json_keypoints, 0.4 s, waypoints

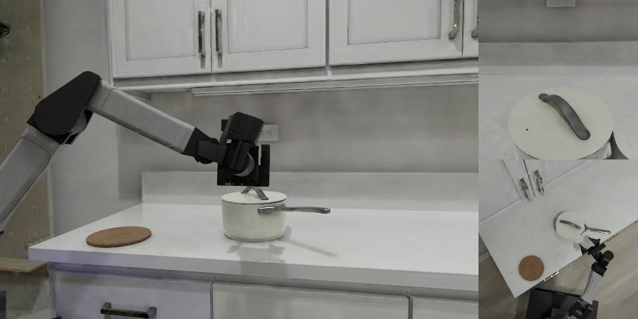R 572 -62 177, 70 70 -15, 71 -70 -2, 74. Camera 87 -686 283, 60 80 -5, 80 -60 -1
{"arm": {"points": [488.2, -146.9, 194.8, 538.3, -29.3, 178.2, 605.0, -95.6, 176.3]}}

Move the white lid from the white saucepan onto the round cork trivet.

{"arm": {"points": [595.9, -48.5, 157.1, 643.1, 70.9, 146.3, 711.7, 6.7, 144.6]}}
